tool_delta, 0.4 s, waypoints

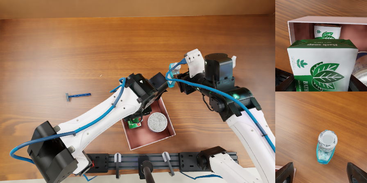R 173 579 257, -30 72 62, 90 -1 44, 64. L -16 655 121, -12 99 -4, 94 13 31, 50. Camera 787, 0 95 30, 100 0 0

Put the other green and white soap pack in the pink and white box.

R500508522495503506499 L498501524499500500486
